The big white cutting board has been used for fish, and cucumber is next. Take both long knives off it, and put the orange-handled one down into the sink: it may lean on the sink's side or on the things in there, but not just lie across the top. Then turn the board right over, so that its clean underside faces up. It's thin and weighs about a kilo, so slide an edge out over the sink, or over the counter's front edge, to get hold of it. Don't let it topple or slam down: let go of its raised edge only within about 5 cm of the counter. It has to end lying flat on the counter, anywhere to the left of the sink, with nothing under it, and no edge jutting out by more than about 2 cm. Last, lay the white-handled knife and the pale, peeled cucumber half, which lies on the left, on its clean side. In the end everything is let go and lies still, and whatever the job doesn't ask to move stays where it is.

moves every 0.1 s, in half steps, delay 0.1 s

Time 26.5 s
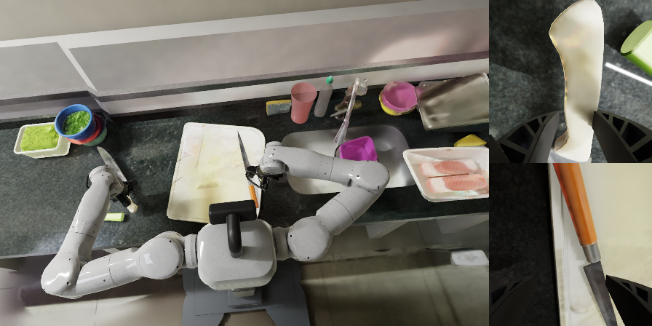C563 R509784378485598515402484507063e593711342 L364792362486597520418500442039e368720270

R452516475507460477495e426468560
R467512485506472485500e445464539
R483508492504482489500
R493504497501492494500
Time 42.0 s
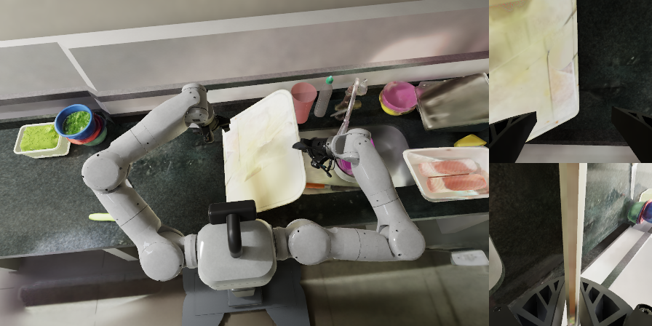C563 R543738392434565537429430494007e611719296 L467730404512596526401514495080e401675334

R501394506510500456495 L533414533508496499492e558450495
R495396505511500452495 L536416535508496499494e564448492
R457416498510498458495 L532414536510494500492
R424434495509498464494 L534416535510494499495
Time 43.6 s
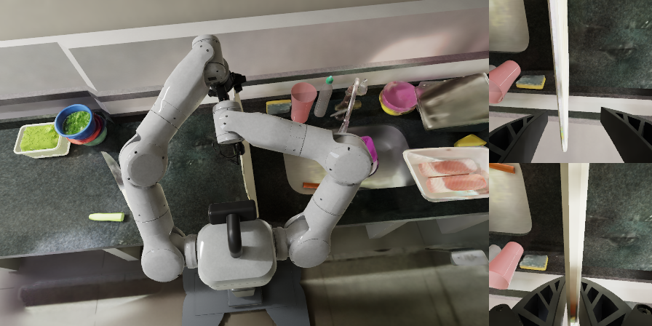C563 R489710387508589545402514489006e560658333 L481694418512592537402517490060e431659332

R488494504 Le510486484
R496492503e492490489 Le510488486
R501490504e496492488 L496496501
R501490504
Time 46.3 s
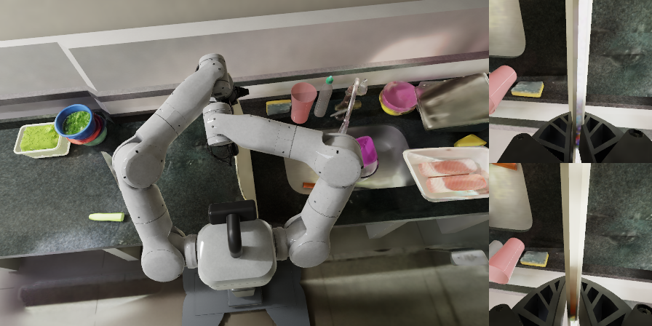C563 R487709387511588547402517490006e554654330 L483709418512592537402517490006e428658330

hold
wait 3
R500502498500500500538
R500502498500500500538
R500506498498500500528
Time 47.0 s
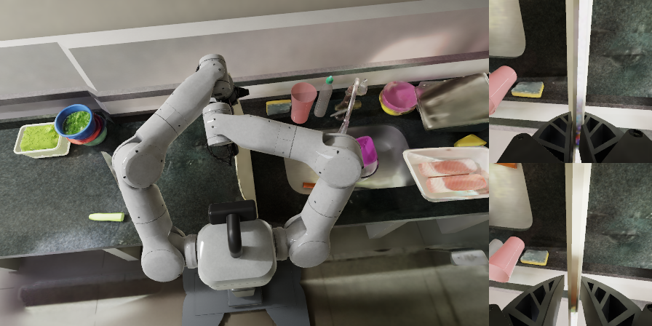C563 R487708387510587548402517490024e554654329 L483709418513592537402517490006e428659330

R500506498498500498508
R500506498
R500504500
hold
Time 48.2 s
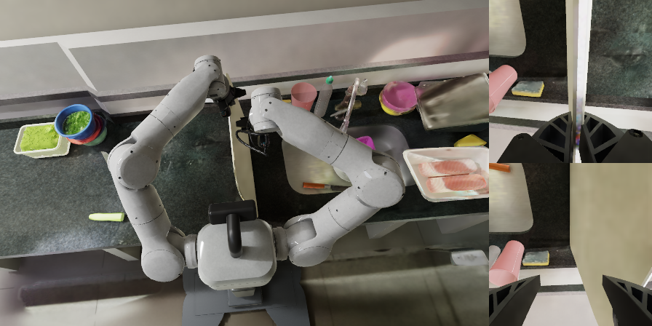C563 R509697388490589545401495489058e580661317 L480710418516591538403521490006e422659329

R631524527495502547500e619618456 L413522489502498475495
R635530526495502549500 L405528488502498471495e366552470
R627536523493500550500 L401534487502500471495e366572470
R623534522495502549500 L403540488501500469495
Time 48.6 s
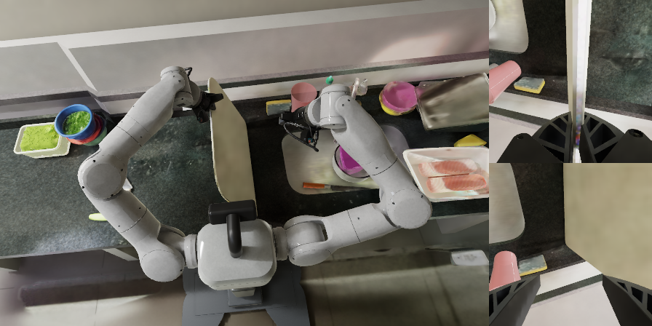C563 R536702393462583541408463489058e603685310 L463715416531587539408537491006e401665323

R590524517497504537500 L409546487501500469495
R558516511498502525500 L411548487501500469495
R527504504500500510500 L415554488502500471495
R510500502 L417558488502498473495e435592457
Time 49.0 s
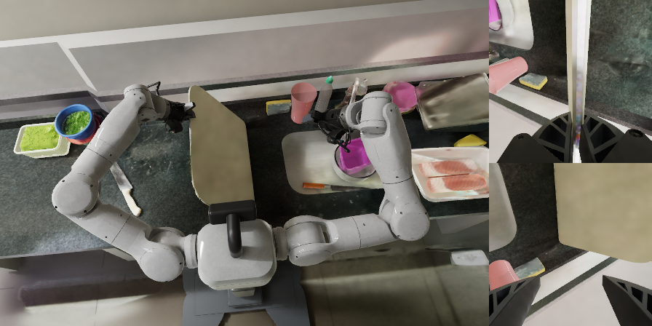C563 R552707396445573540418443491058e610703307 L445724415548578541417555492006e381681315

L419564488501498478495e448588461
L422570490501500480495
L424576491500500484494
L426582491500498486494
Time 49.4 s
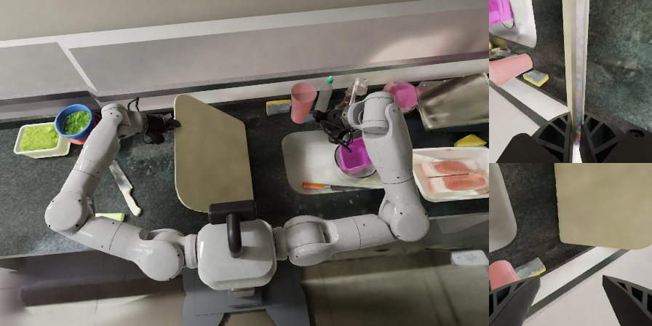C563 R552707396445573540418443491058e610704307 L429736413560568542427568494007e372696308

L432584492500498488493
L434590492499498492493
L442592493497498496492
L446594492497500496490
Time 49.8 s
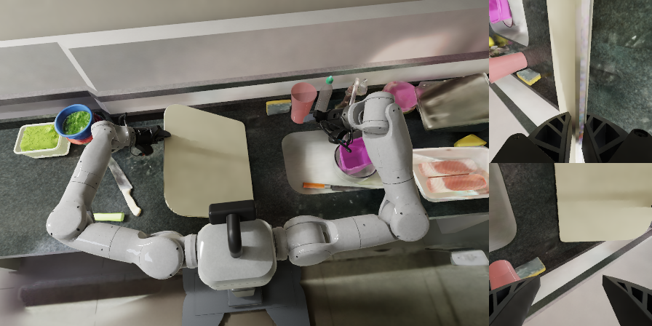C563 R552707396445573540418443492058e610704307 L416752412565563543433574494011e369705304

L454598493498500498489
L456604492496500501488
L464604491498500500486
L471608492498500502485
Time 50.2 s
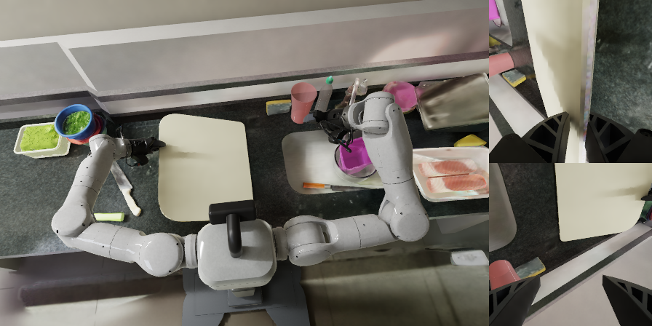C563 R552707396445573540418443491058e610704307 L406770411566561544434575494016e369710305

L479602493496500503483
L487596494496502501482
L497578494498502500480
L499568494496502503480
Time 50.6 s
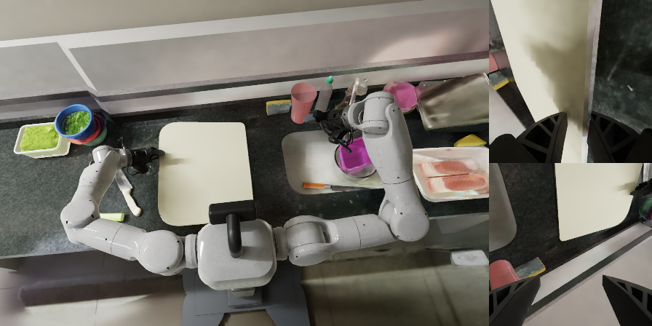C563 R552707396445573540418443491058e610704307 L401789410565561544434575494021e370715310

L505542495498502500479
L506528497498502500478
L506512499500502500478
L506504501
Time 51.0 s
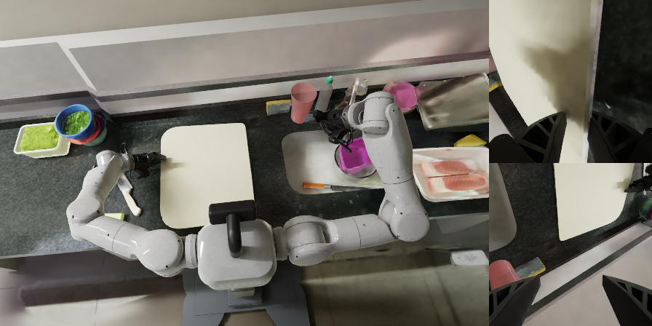C563 R552707396445573540418443491058e610704307 L400797410565562543434574493023e371717313

L508500501
L508500501
L506500501
L506500499
hold
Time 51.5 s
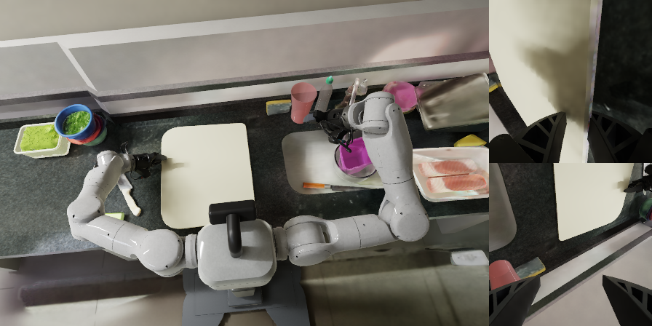C563 R552707396445573540418443491058e610704307 L401797410565562543433574493023e371717313

hold
hold
hold
L500498500500500500517
L500498500500500500517
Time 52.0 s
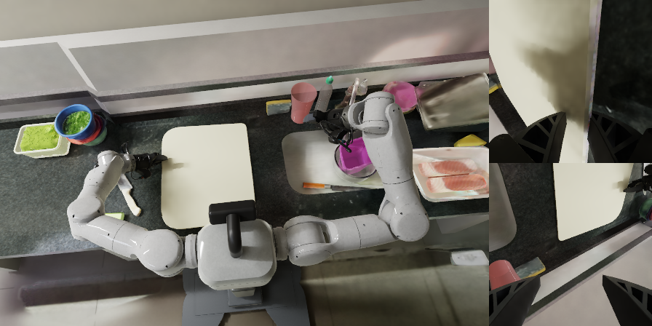C563 R552707396445573540418443491058e610704307 L401798409565563543433574494024e371717313

L500496502500500498514
L503494504
L503496504
L502498502
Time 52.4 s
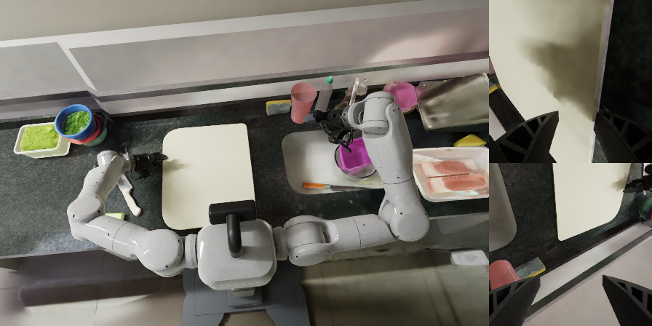C563 R552707396445573540418443491058e610704307 L401798409565563542433574493040e371717313

hold
L500498502500500500508
L496498501500500500508
L484500498498498500500
L473500498498496502500
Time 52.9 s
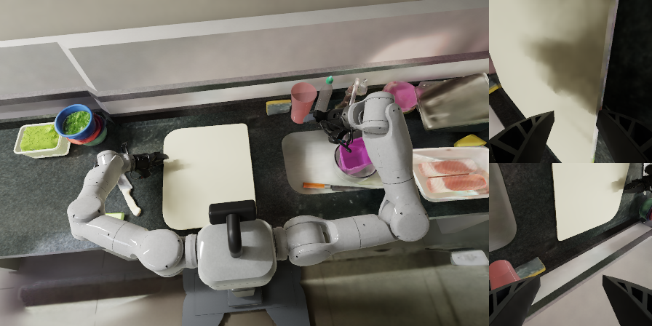C563 R552707396445573540418443491058e610704307 L401797410565562543434574493048e371717313

L465500497497494505500
L456504492495492505500
L456478490486474512500
L462454490474460518500
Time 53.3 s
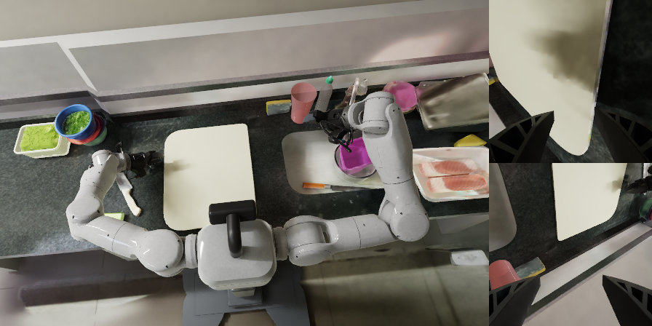C563 R552707396445573540418443491058e610704307 L395796410561565545433573487048e370716311

L460442460472454518500
L443454430471450521500e478482392
L421478395469446523505e481504375
L414492375469446521505e491520374
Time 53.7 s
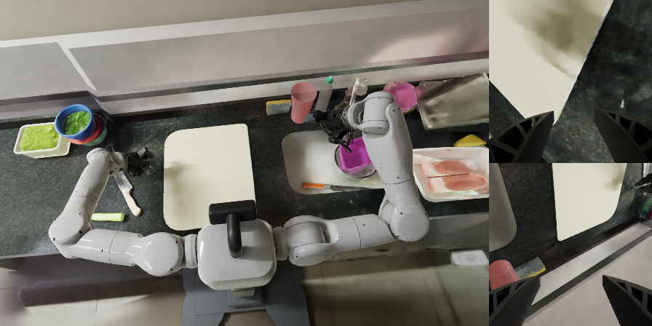C563 R552707396445573540418443491058e610704307 L385789402537580547433558454049e367713296

L414500369468448519507e501526385
L416510373470452519500
L420506383474452518505
L420504383472452518500
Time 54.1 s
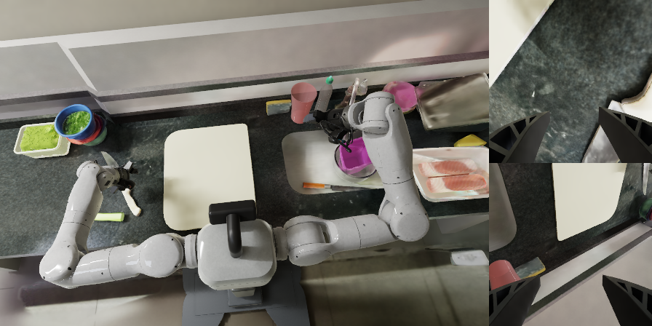C563 R552707396445573540418443491058e610704307 L368789378509593537450536421057e366716275

L422506382472454518506
L422506384473454520500
L422508384472454518505
L426508388472456518500
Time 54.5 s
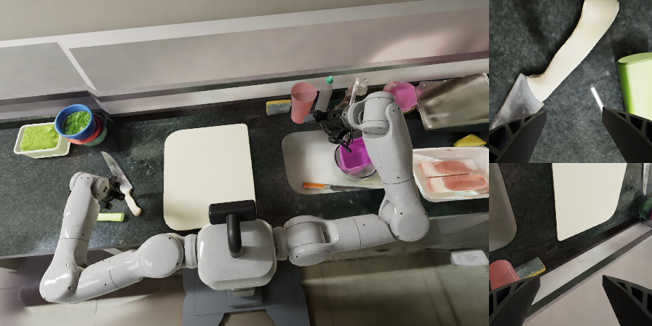C563 R552707396445573540418443491058e610704307 L352789355486597518477514404064e369719265

L445508417480468513500e504478485
L465508445485480508500e501472494
L480510463488490504500
L493508479492498501500
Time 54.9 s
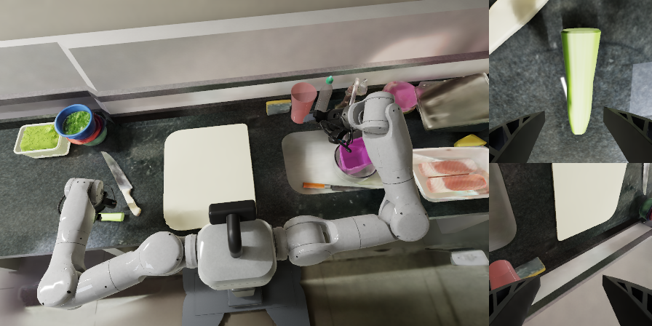C563 R552707396445573540418443491058e610704307 L343789342476597503497502400066e370716262

L497504490
L497504490
L497504492
L497504492
L497504494
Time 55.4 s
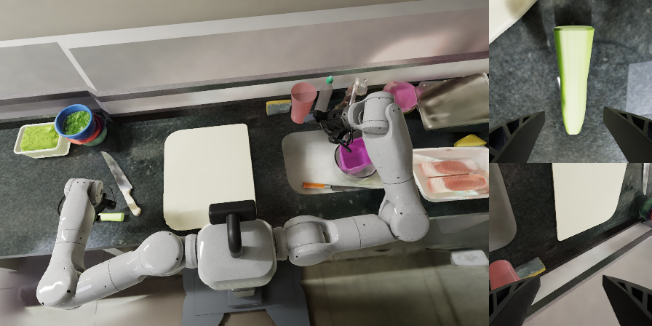C563 R552707396445573540418443491058e610704307 L342789341476597501497501400066e369716262

L499502496
hold
hold
hold
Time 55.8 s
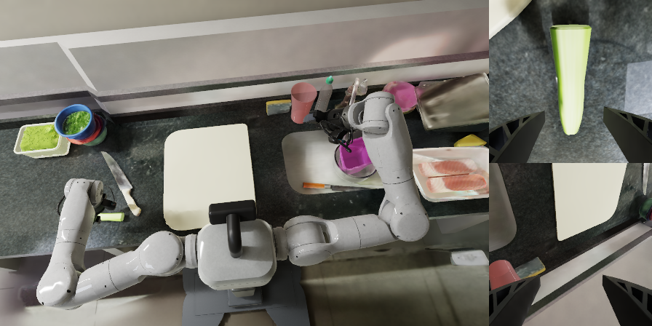C563 R552707396445573540418443491058e610704307 L342790340476597500497500400066e369716262

L502514498
L503524495
L505540495
L505548495
L503548495
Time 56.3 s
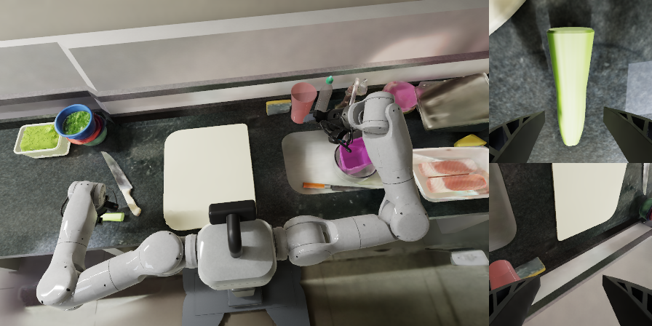C563 R552707396445573540418443491058e610704307 L343796340476597501497500400066e369715263

L500542498e496484511
L500530498e498484510
L501522494
L500510498500500500460
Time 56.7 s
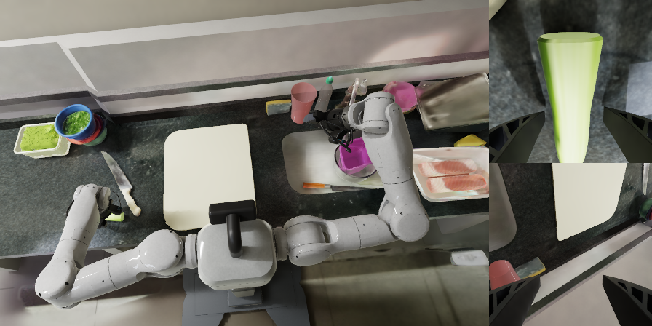C563 R552707396445573540418443491058e610704307 L343803339476597501497500400066e369714265

L500502500500500500460
L498500500500500500460
L498500500500500500466
L498500500502500500466
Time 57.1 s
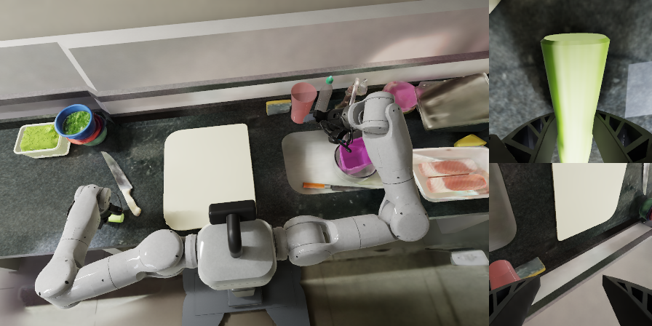C563 R552707396445573540418443491058e610704307 L343804339476597500497500400034e369714265

L500500500502500500466
hold
hold
hold
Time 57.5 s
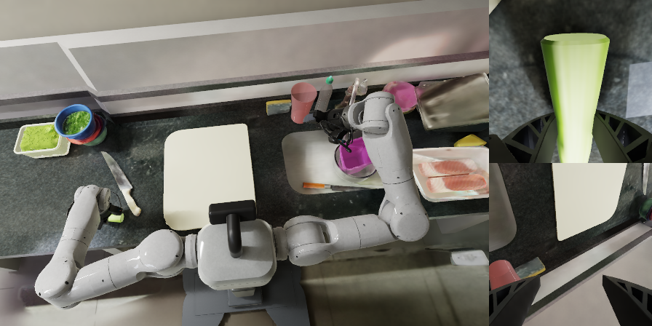C563 R552707396445573540418443491058e610704307 L343804339476597501497500400034e369714264

hold
L500482500
L500464500
L510438515502504502490
L522424525502508502490
L553448557502520500490
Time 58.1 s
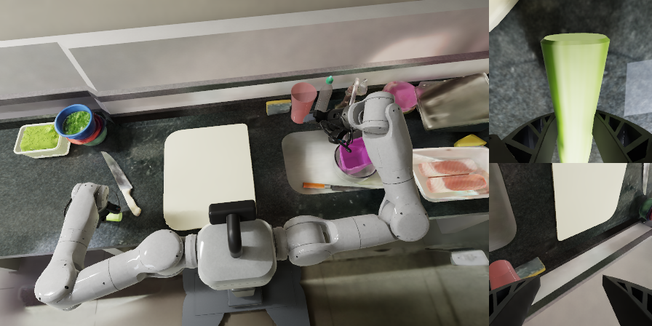C563 R552707396445573540418443491058e610704307 L344796339476597500495499400034e369713264

L579478579502530500490e485492551
L601494590502538500490e484492569
L602500586500538500490
L601504582500538500490
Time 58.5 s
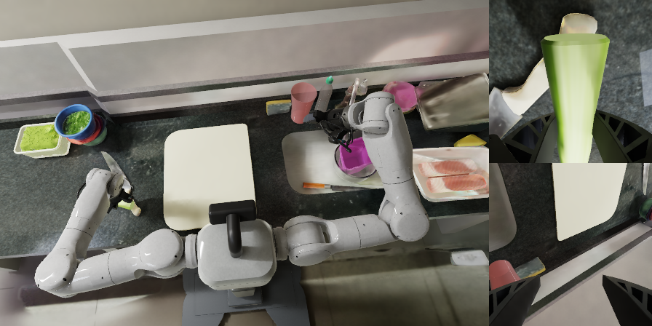C563 R552707396445573540418443491058e610704307 L360791354476597506475500403034e367713273

L603500582500538500490
L608502575500540500490
L612502570502542500490
L616504559502542498490
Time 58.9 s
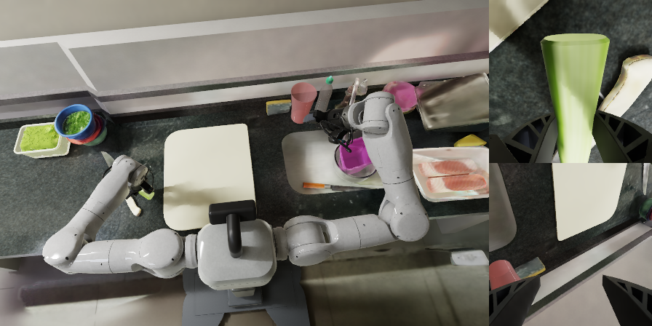C563 R552707396445573540418443491058e610704307 L380791369479597512450500414034e366715289

L619506553500542498490
L624508544500544500490
L627510537500546500490
L618516531500542500490
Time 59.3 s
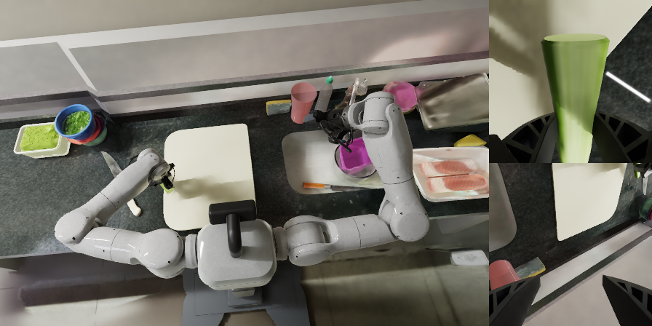C563 R552707396445573540418443491058e610704307 L404793379484597518426500432034e368717304

L608520530500538500490
L567530516500524500490
L531538507500510500490
L508534501
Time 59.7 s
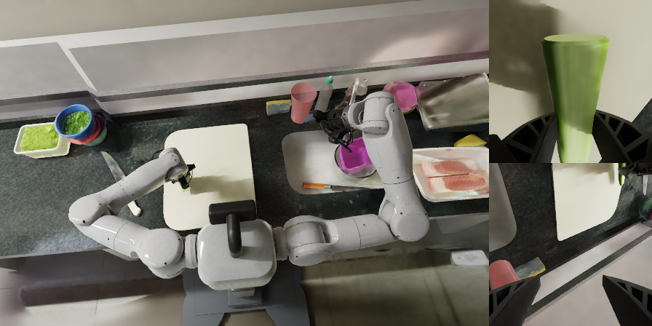C563 R552707396445573540418443491058e610704307 L421798384488597521414500450034e373720316

L504522501
L500510502500500500529
L500504502500500500529
L502500502502500500524
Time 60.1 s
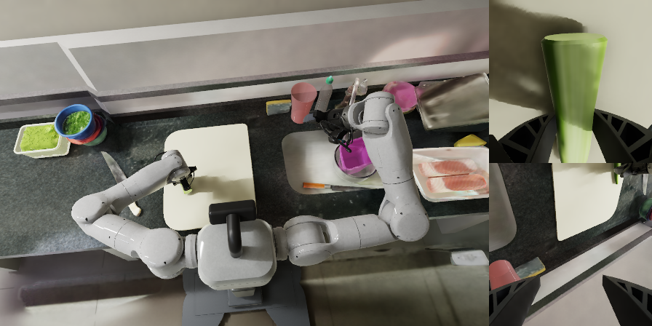C563 R552707396445573540418443491058e610704307 L421802384488597521413500450047e373721317

L502500502502500500505
hold
hold
hold
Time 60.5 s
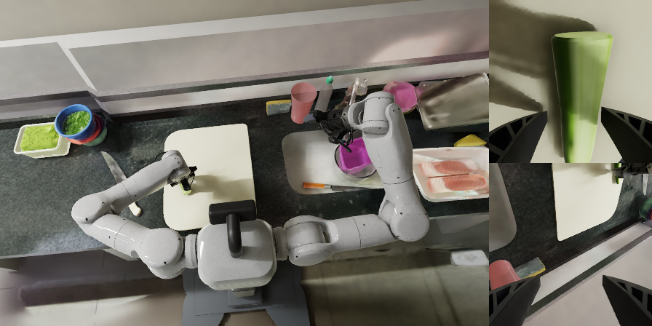C563 R552707396445573540418443491058e610704307 L422802384488597521413500450061e373721317

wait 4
L500482500
L500464500
L486434498
L469418493500498500500
L424442481
